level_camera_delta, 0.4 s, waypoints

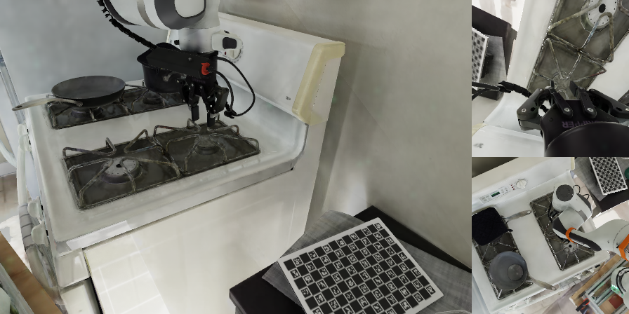R -69 323 688, 1 100 2, -83 0 56, 46. Camera 410, 2 53 85, 100 -4 0

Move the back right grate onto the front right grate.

R521493513498499502501
